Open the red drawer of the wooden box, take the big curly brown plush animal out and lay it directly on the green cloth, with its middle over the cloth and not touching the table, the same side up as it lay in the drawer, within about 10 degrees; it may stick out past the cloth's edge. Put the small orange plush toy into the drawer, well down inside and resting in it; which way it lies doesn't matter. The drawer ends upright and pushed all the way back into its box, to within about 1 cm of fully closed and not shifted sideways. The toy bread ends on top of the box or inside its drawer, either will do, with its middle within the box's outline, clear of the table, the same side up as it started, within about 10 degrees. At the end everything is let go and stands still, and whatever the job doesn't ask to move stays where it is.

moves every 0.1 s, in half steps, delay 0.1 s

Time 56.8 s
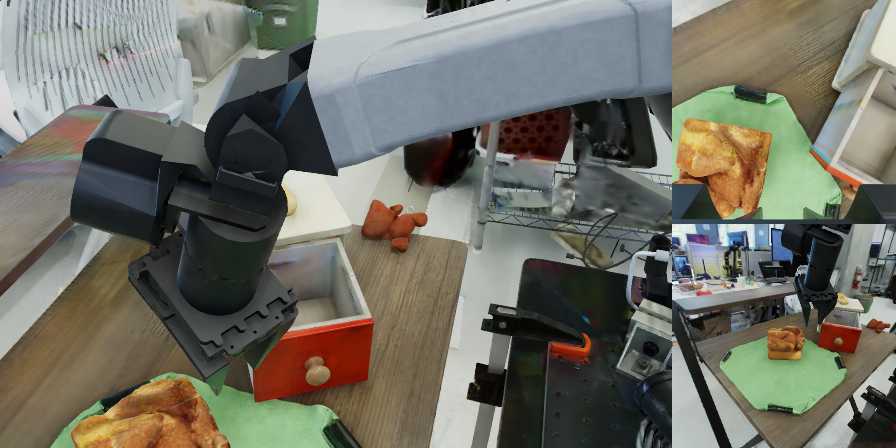C534 R479607351473589537573494568035

R557458631509470536510
R543464633511464537513
R545472634514460534506
R551478635516456530513
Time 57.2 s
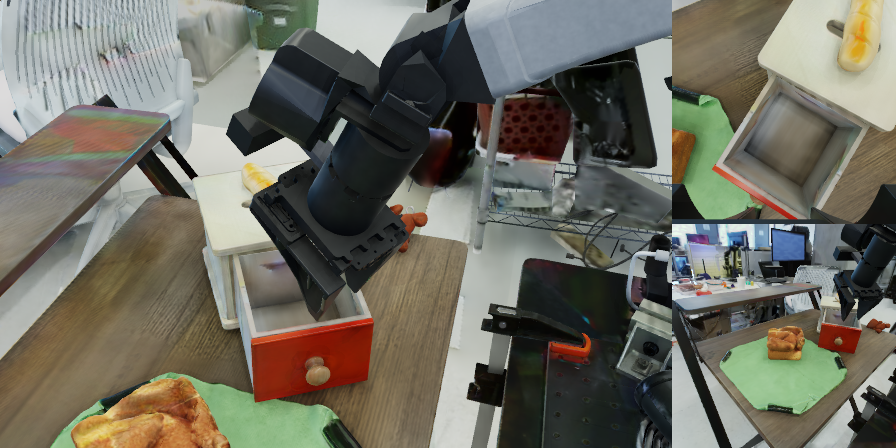C534 R501605375464587535568499574050

R556478635517454529508
R555478637518452527513
R553480636518452527507
R547488639519452525510
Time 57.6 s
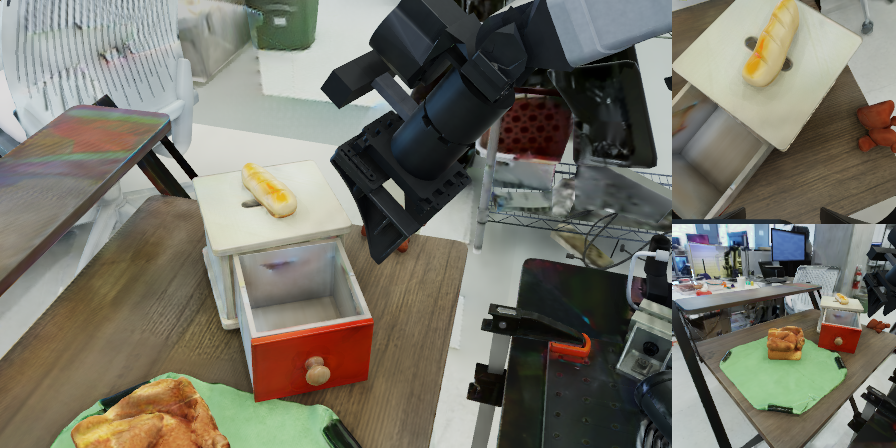C534 R516605397453583531558502582067

R542500639518454522500
R524516635518458518500
R508526631515460514500
R493520604516468512500
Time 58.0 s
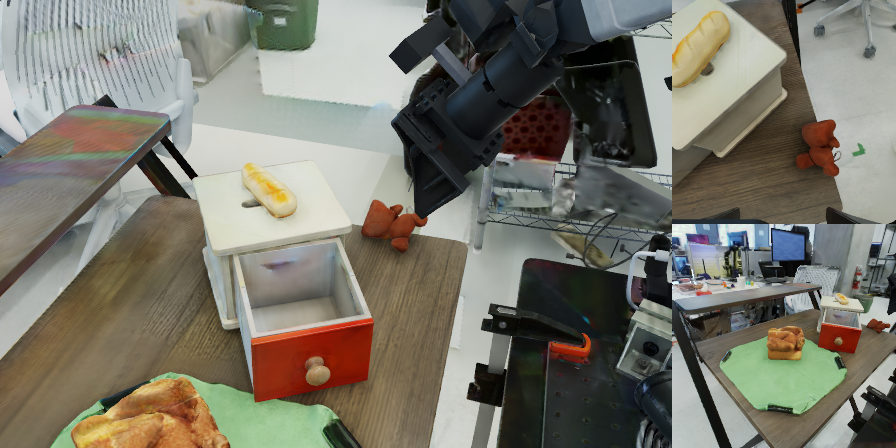C534 R528608420443578526546503589074

R485508580514474512500
R484498541511480510500
R483494525510486507500
R489496513506492505500
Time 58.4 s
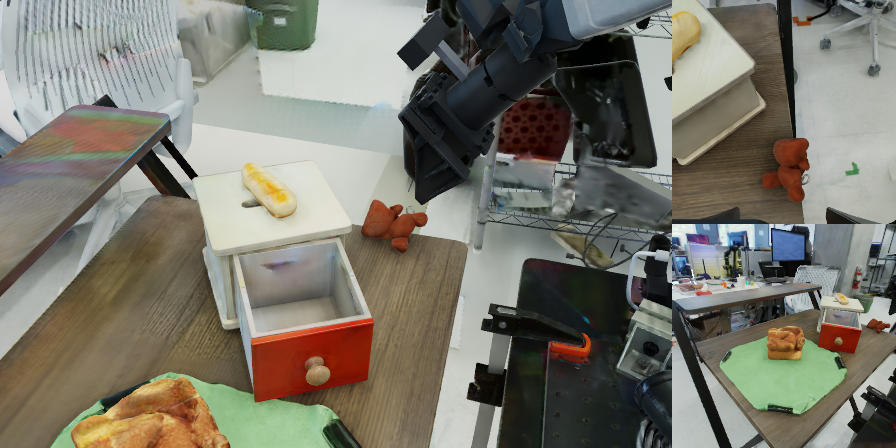C534 R527610431438575523537502593074

R493500510505496503500
R495500511505498503500
R495500511505498503500
R495500511505498503500
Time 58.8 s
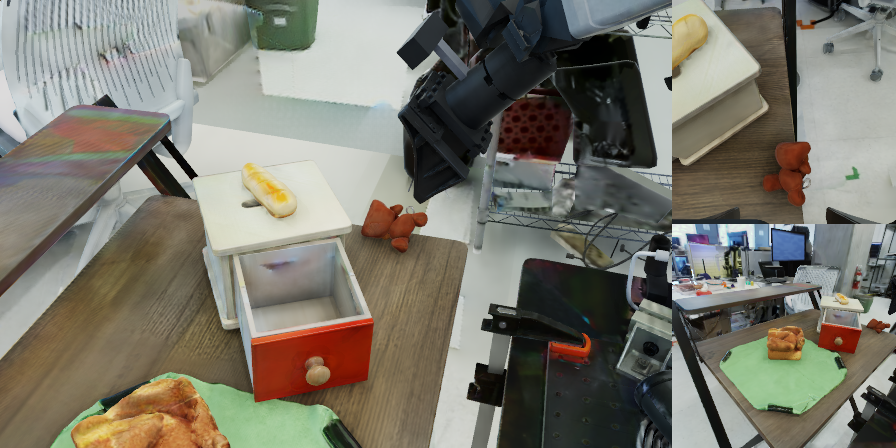C534 R526610431437574522534501594074

R495500511
R496500509
R496498507
R500498504
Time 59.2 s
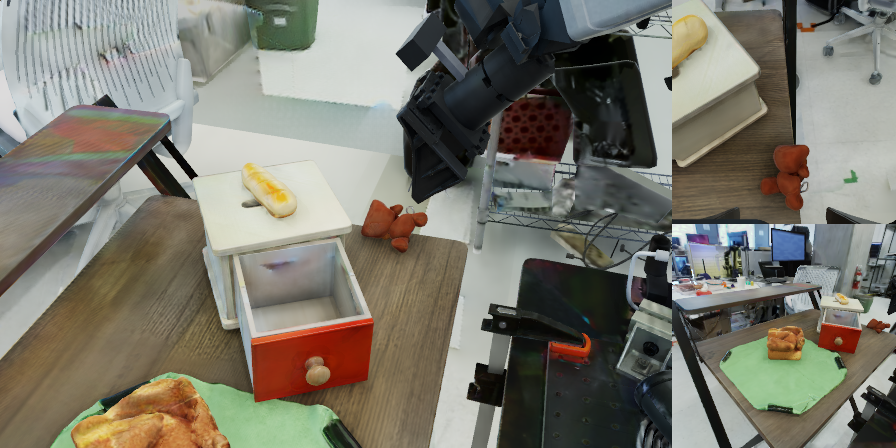C534 R526610432436573523533500594074

hold
hold
hold
hold
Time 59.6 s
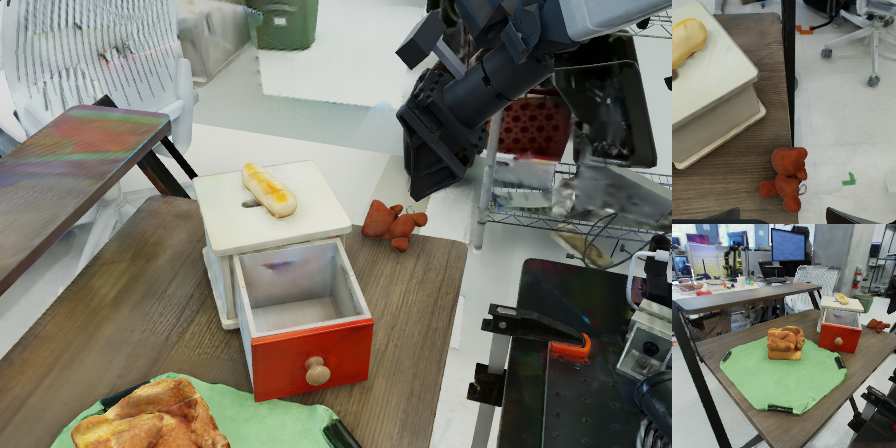C534 R526610432435573523533499594074

R491512504
R479524510
R464540518
R457546523
R457540519
R462530514
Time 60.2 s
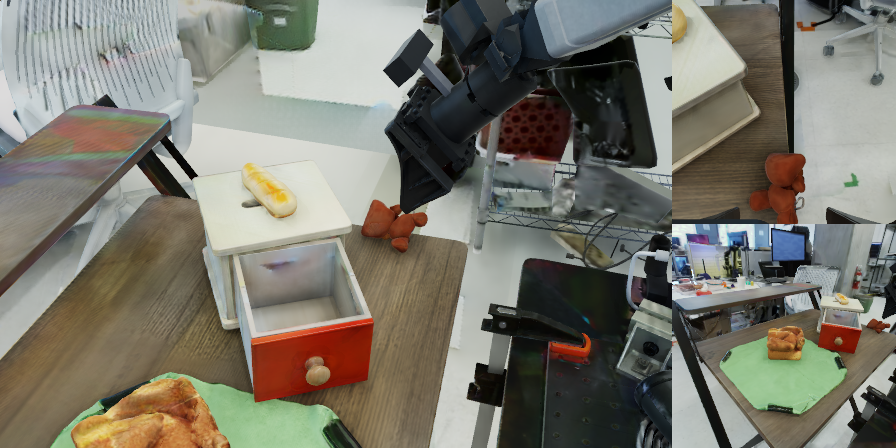C534 R522617435436573522532500595074

R471520513
R475518514
R478520513
R478526509
